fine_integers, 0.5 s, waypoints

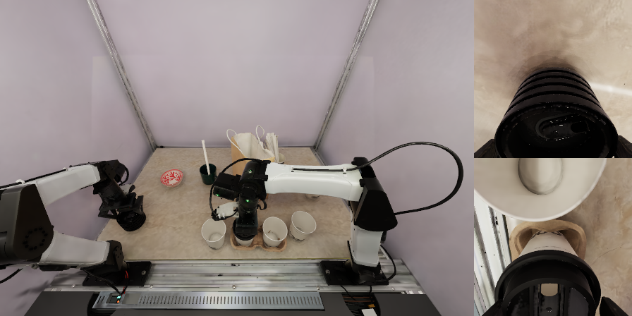R 117 -30 134, 3 6 -100, 100 0 3, 76. L 189 441 77, -1 0 -100, 21 -98 -1, 94. Camera -155 -4 663, 77 0 -64, 0 -100 0
11725,-2987,13374,-22099,-22046,-956,7647,18879,44107,7712,-31183,-3355,186,9373

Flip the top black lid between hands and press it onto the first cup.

11753,-2963,13210,-22105,-22049,-974,9418,18792,44056,7681,-31149,-3419,108,8626
